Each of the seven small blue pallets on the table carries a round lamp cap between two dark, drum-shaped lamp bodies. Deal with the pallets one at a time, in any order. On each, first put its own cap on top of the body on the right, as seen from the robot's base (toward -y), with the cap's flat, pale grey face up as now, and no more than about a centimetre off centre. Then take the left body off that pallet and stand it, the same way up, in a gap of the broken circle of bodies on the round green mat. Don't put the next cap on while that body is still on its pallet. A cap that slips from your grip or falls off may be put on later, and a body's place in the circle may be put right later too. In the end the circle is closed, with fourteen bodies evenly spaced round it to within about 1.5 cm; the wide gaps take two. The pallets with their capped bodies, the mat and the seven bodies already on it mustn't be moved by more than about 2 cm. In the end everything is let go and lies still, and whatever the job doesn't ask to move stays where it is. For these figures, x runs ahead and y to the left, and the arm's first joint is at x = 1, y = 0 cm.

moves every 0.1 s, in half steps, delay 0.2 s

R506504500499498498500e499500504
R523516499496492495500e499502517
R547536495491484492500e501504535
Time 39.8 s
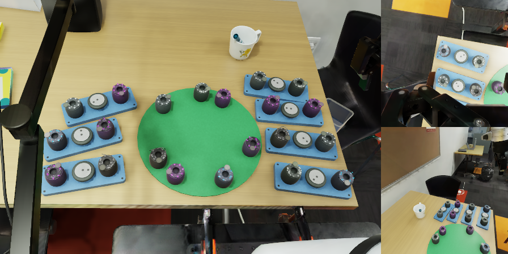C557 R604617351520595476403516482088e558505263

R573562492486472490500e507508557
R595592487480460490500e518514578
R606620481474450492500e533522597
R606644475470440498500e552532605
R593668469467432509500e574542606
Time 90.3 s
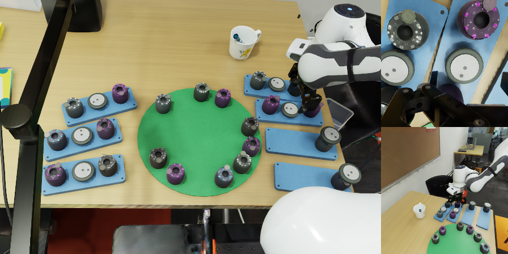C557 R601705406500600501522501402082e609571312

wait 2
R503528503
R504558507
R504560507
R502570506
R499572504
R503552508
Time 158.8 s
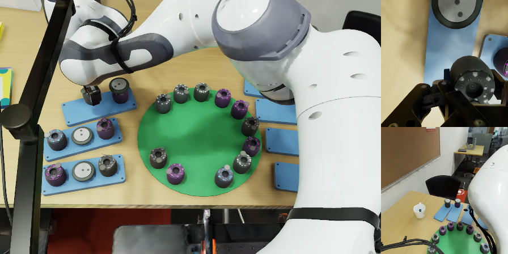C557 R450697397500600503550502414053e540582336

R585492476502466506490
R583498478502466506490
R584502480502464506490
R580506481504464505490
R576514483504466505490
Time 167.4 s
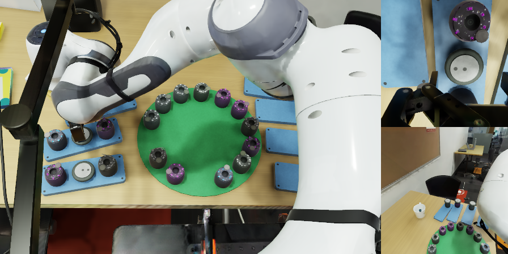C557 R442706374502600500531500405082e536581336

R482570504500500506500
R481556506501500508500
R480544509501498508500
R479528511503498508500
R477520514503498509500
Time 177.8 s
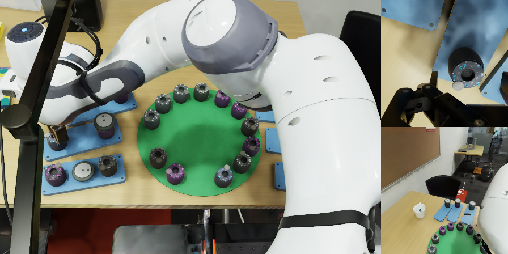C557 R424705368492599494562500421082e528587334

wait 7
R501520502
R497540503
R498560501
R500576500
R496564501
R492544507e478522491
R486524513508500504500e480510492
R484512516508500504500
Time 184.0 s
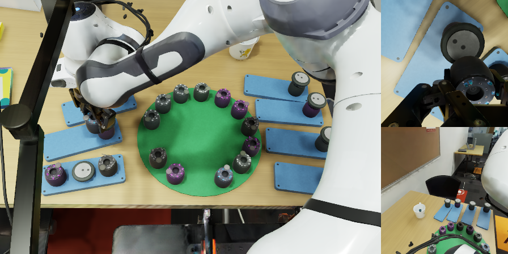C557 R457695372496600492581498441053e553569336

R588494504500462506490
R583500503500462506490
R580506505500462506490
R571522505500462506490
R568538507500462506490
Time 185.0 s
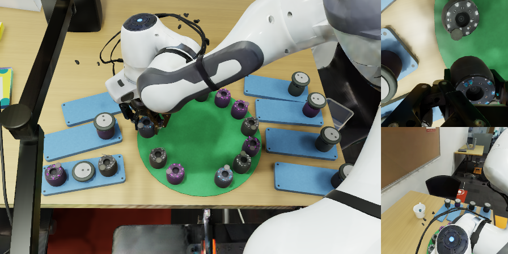C557 R489704373503599490598495479053e570569333

R486550513500484513490
R486548513499486511490
R482542515499488511490
R479536513499492511490
R479534511499494511490
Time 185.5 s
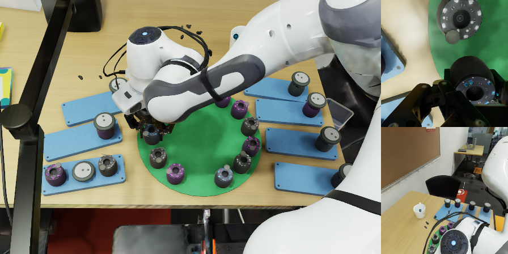C557 R491711373503599490599496487053e571574334

R479532511501496510490
R479532511501496510490
R478532510501496510490
R476528510501496510490
R476522510501496510490
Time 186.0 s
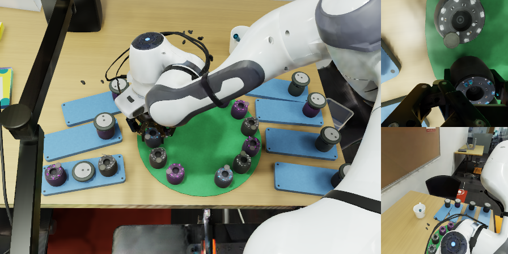C557 R492714373502599489599496488053e572577334

R475518513501496510490
R475514513501496510490
R477514514501496510490
R477514512501496508490
R480514509500496506490
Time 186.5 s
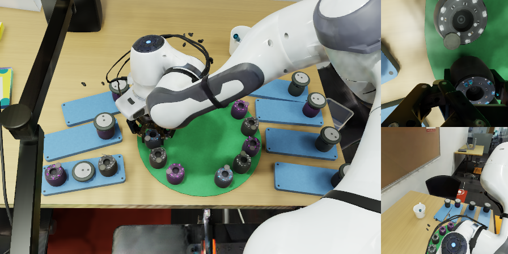C557 R491715373501599489599498488053e571578334

R485510505
R491506503
hold
hold
R504496499
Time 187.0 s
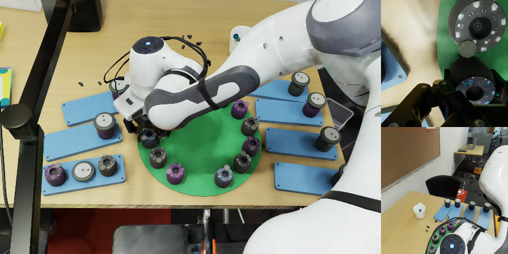C557 R489718374499599490600500490053e570580335

R503496497
R503496497
R503496497
R503496497
R504496499
R504496499
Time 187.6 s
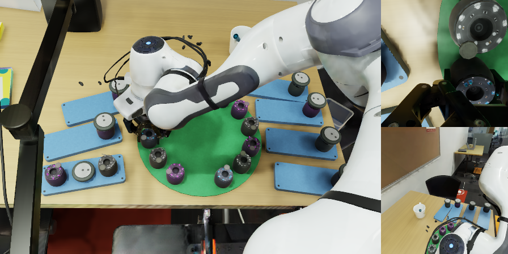C557 R488718374498599489599501490053e570581335

R504496499
R504496499502500499529
R504498499502500499529
R504498499502500499529
R504498499500500500523
R503478491500500500514
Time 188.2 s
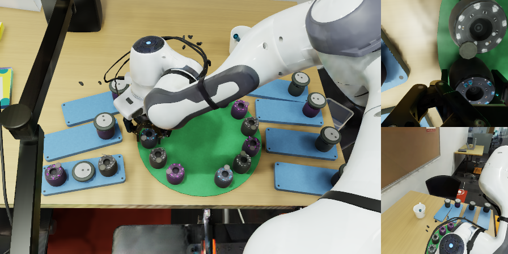C557 R489717374498599489599501490067e570580335

R503456484500500500506
R495432479502516499500
R486414477502530499500
R471410472504544499500
R461414467504552499500
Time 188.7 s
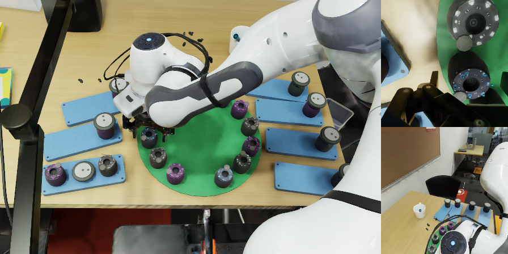C557 R488711373498599490599501485081e571576334

R449428460504554499500
R441440457503556497500
R432456455505558496500
R426468455505558496500
R420478457504558494500
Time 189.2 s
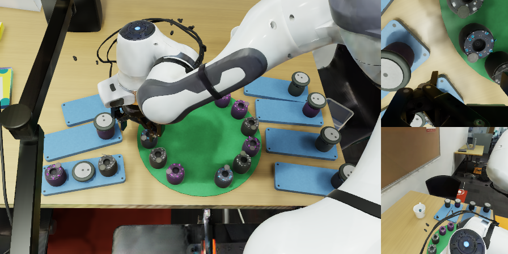C557 R479699367495600493589501455081e569567333

R419486460506558494500
R420494464506558494500
R420500464509558495500
R423510467509556495500
R427516472509556495500
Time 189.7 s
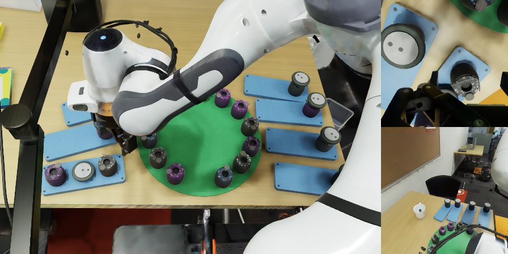C557 R465697356496600495568499426081e559564334

R447514488509540495500
R450516496509538497500
R452516501509536497500
R452518501508534497500
R457516504508528497500e463524504
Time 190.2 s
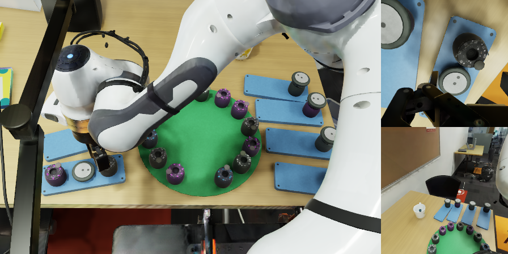C557 R455699349498600497546498411081e549564334

R461518503506524498500
R465522503506522498500
R472526503506520498500
R473526503506518498500
R473526503504516499500
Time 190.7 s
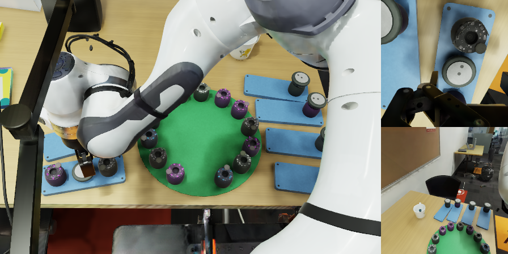C557 R450700347499600499533499406081e544564334

R472524503504516499500
R472524505504516499500
R475522506504512499500
R480520509504508499500
R483516512504506499500
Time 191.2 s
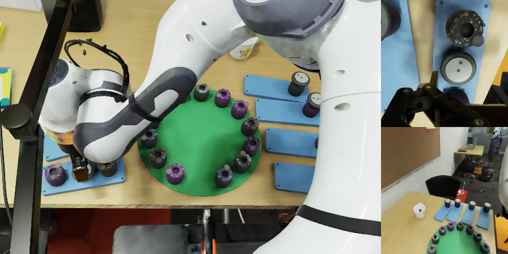C557 R448702345499600499526499403081e542566334

R486514513504504499500
R486514513504504499500
R487514511504504499500
R488514508
R493510504
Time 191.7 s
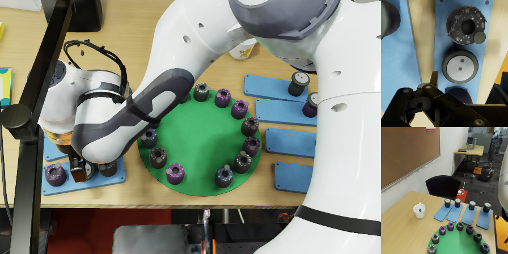C557 R447703346499600500524500403081e541567334

R497506503
hold
hold
R502494499
R501494497
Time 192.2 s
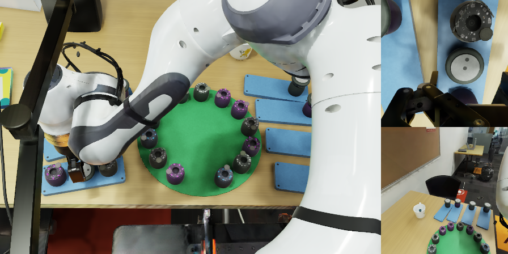C557 R446705346500600500523500403081e540569335

R501494497
R501494497
R503496497
R504496499
R504498499
R504498499
R503528501
R499558504
R499560503
R496570499
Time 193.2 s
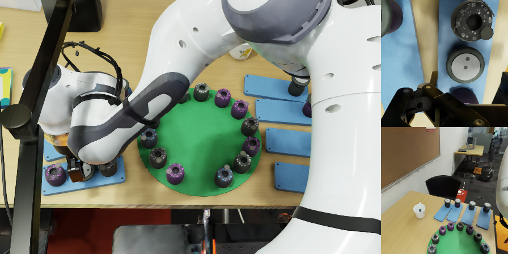C557 R446706347500600501523501403081e539571335

R491574499
R487558500
R484540501
R482526504
R481516506
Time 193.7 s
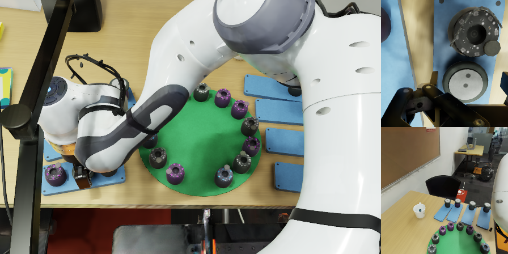C557 R448715346503600500523500403081e538576336

R483512506
R484512503
R488512502501500504460
R492510501501500502460
R496506499500500500460
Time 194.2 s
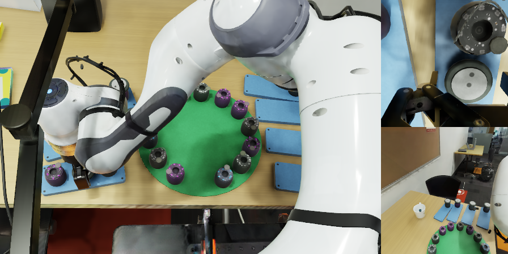C557 R447716346501600501523500403079e537577336

R498502501500500500460
R500500500500500500460
R500500500500500500460
R503482497500500500460
R506464494
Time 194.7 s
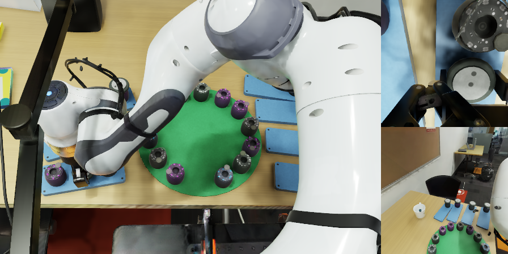C557 R446717346500600501523501403062e536577336

R508440493
R510416492
R516406492
R524406490
R527424491498500494490
R527440491497500492490
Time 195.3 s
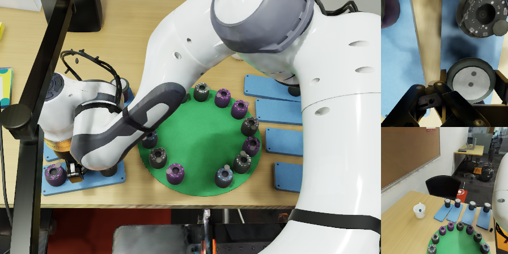C557 R443708347497600502523502403062e538573335

R528460489497498491490
R530470488497498491490
R529476486497498491490
R529478486497498491490
R530478488497498491490
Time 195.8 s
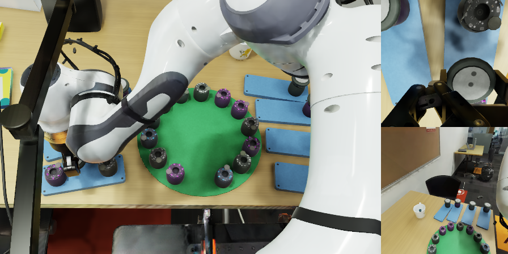C557 R442703348497600502522503403062e539569335

R530478488497498492490
R525478492498498494490
R519484494
R512490498
R504498499
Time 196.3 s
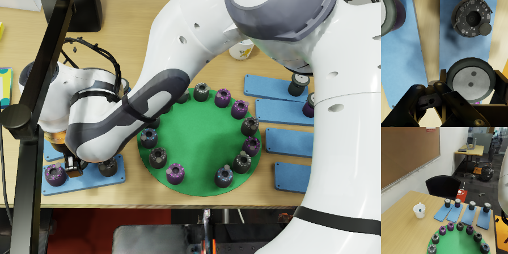C557 R445701346500600501522501403062e540567334

hold
R496504499
R494504500
R494504502
R494504502
R494504502
R494504502
R494504502
R494504502
R522504508
R544502512
R560502516
R568504515
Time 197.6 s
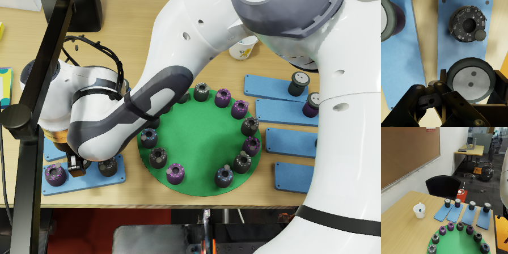C557 R448700347501600501523501403062e542565334

R563506511
R553504507
R540502506
R533500504503496503490
R527500504503496503490
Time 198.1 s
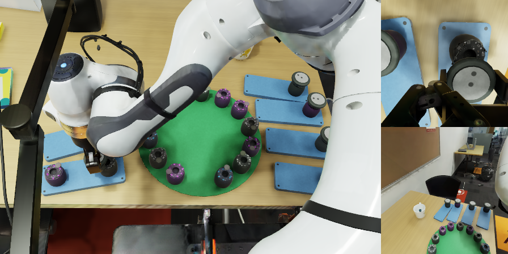C557 R457702349501600499521498402062e548566335

R524502502505496503490
R522504503505496503490
R522508503505496503490
R518504502506498504490
R513500502504498505490
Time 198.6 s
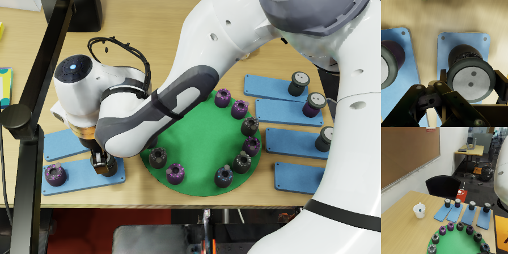C557 R461704350502600499522498403062e550566335

R513500500
R513500500
R513500500
R513500500
R513498500
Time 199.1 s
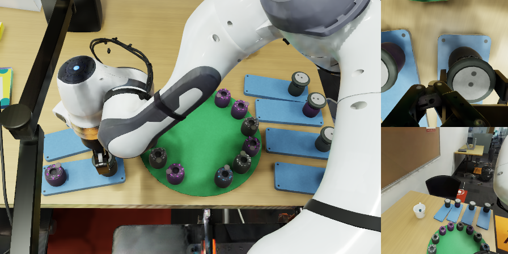C557 R461704350501600499523499403062e551566335

R511498501
R511500501
R504498501
hold
R496498499
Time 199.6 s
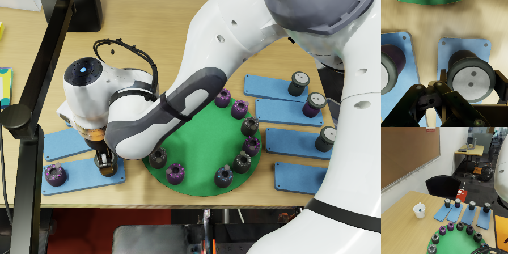C557 R463704350500600500524500403062e552565335

R494498500
R494498500
R494498500
R494498500
R494498500
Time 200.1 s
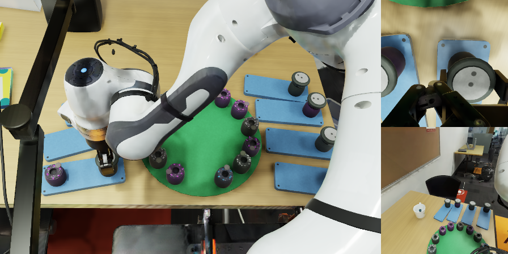C557 R463704350500600500523500403062e552564334

R494498500
R494498500
R496500501
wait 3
R501502502502500499520
R501502502502500499520
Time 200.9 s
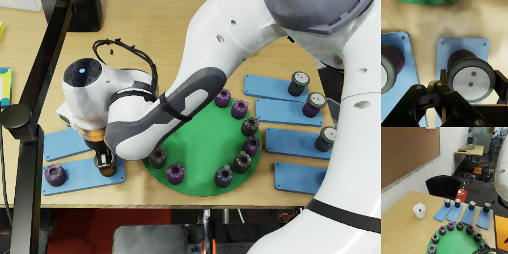C557 R462704350500600500523500403062e551564334

R501502502500500500520
R500502500499500498515
R474492492500500500506
R448480484
R448480484
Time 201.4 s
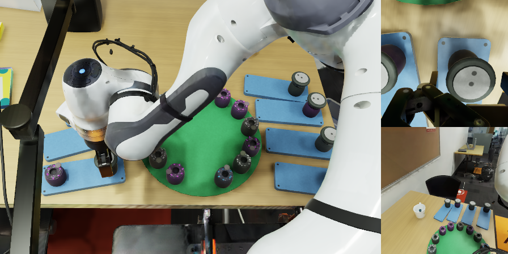C557 R462704350500600501523501403082e550564334

R433486483
R425494483496502499500
R416500482
R409506480494502502500
R415514480492502503500
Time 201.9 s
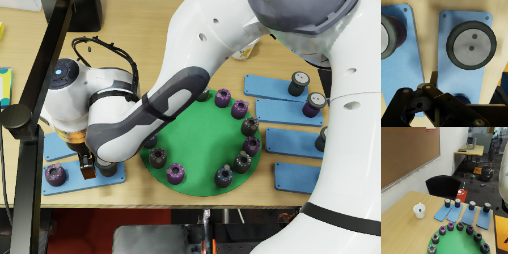C557 R449700347498600503524503403082e544565334

R426520481492504503500
R440522484492504503500
R454520488492504503500
R463520489492504501500
R470520491492504501500
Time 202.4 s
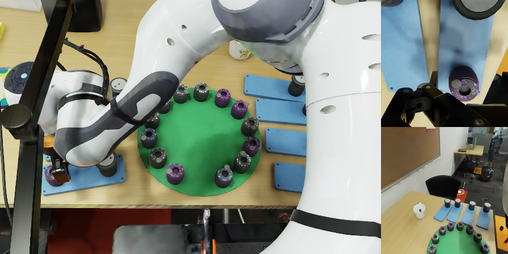C557 R436701344496600503525504403082e535568334

R474520492494504500500
R478520491493504498500
R480518492493502498500
R480518492493502498500
R482518491493502498500
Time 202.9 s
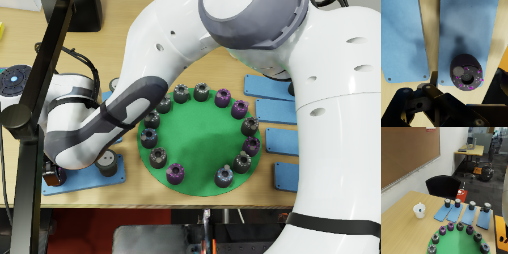C557 R431702343495600502524504403082e532571334

R487516492493502498500
R494516494493504498500
R498514494493504498500
R501512496493504498500
R501512496493502498500
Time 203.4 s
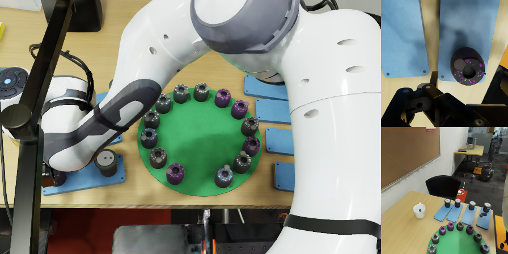C557 R429703342494600502524504403082e530573333

R501512496493502498500
R501510496493502498500
R499508496
R499504498
hold
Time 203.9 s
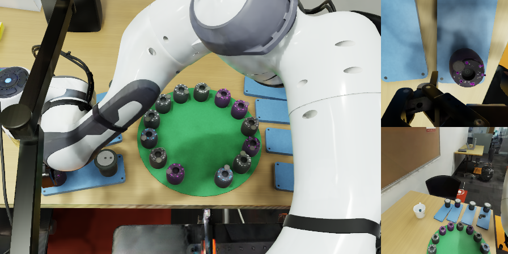C557 R429704342495600500522501402082e530574334

hold
hold
R503496501
R503498501
R504498501
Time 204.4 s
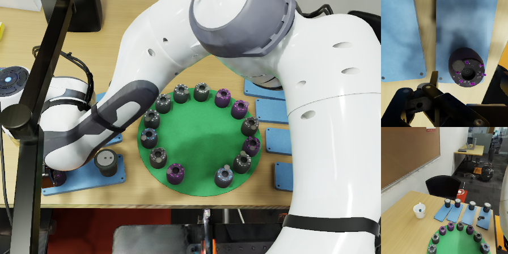C557 R428705342495600499523500403082e530575334

R504498501
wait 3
R501498497
R501498497
R499518498
R496540499
R499560498
R500578500
R493566504
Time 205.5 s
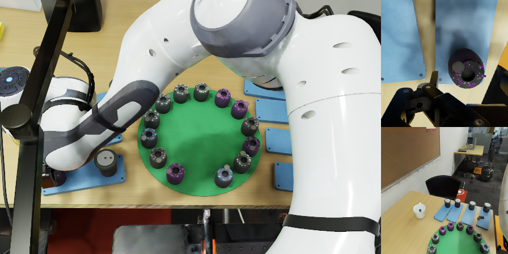C557 R429707341496600498523499403082e530577334

R485546507506498504500
R480526511506498506500
R479514513506498506500
R482512515506500506500
R481512513506500506500
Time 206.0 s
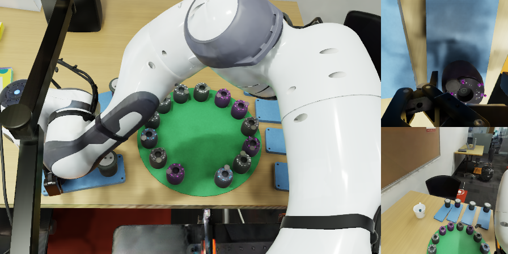C557 R431713340497600497523497403082e529581334

R486510509506500504460
R491508505503500501460
R494504502503502501460
R498502501500502500460
R500500500500502500460
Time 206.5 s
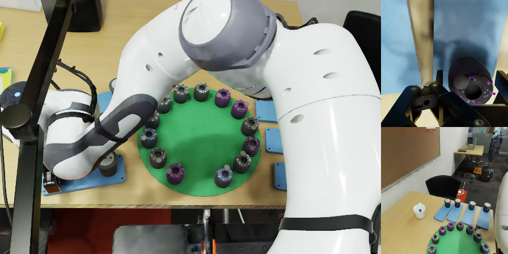C557 R429714342495600499524500403061e528581334

R502500499500502500460
R507482496500502500460
R510466492500502500460
R512440492
R516416490
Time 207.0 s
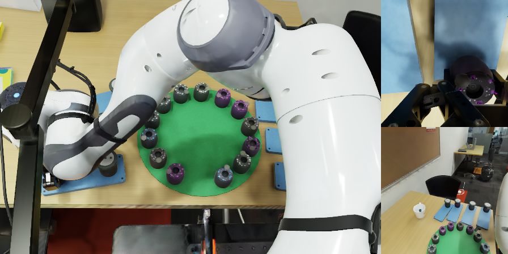C557 R428714342495600500523501403053e528581334

R518406492
R523406492
R525424494497498492490
R525442494497498491490
R526460489497498491490
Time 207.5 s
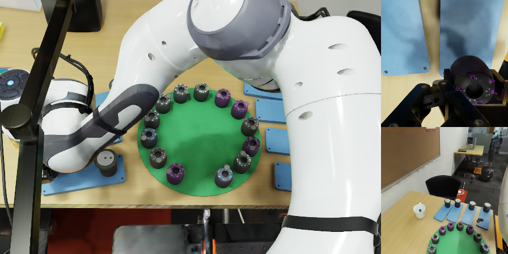C557 R425703343491600501522503403053e530576334

R525472487497496492490
R527480487497496492490
R529482486497496492490
R528480489497496492490
R528480490497496492490
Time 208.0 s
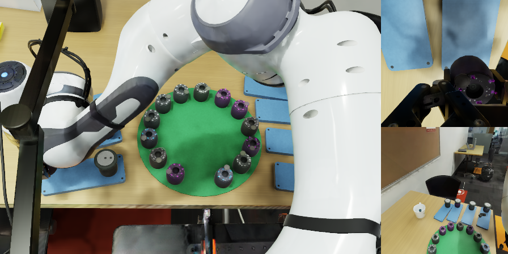C557 R425701343492600501522503402053e530573334

R525480492497498492490
R518484496
R509490497
R504496499
hold
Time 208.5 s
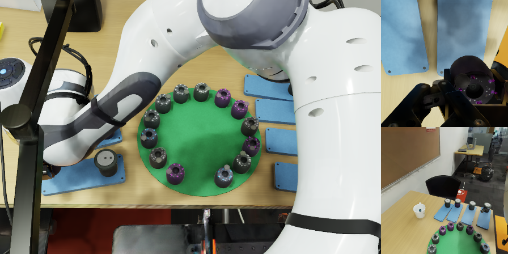C557 R429698342495600500523501403053e532571334

R496504499
R496504501
R496504501
R496504501
R496504501
R496504501
R496504501
R496504501
R516484497
R536466494
R560464497
R583466502
R600474502
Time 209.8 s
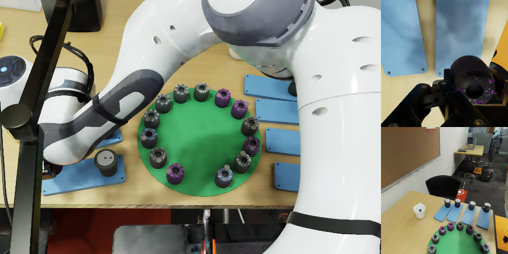C557 R431696341495600499522500403053e535568334

R608480500
R604482495
R604484495504496505490
R604486495506496504490
R602488495506496504490
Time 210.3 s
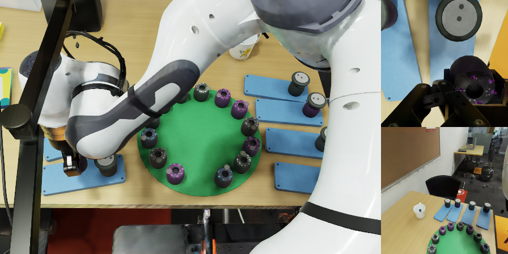C557 R449695342497600497521498402053e548563334

R602490497506496504490
R602490497506496504490
R601488498506496504490
R600488496506496504490
R600488496506496504490
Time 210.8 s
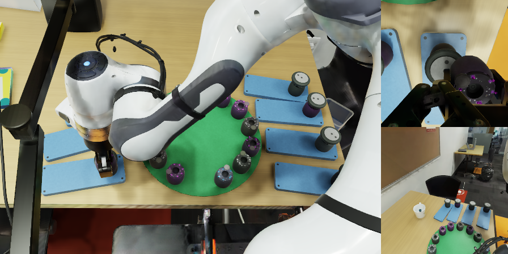C557 R468695343497600497522498402053e560557331

R600488496506496504490
R600488496506496504490
R600488496506496504490
R597488495506496504490
R595490495506496504490
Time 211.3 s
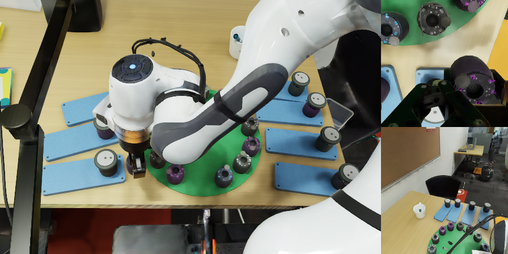C557 R486696343497600497522498402053e572552327

R595490493506496504490e556462458
R593490494506496504490e553464457
R593494494506496504490
R593496494504496505490
R591498495504496505490
